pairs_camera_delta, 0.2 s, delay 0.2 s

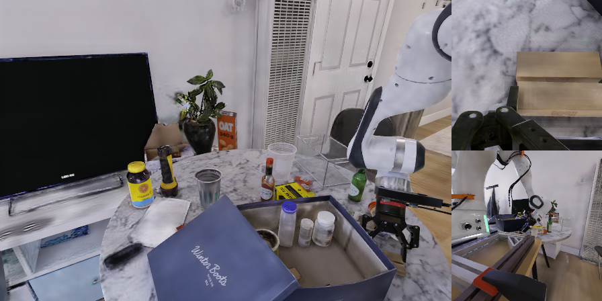R 444 294 690, -25 93 -27, -93 -15 33, 75. Camera 577, 0 -90 -43

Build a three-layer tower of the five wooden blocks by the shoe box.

position x=+0 y=+0 z=+0 grip=+12
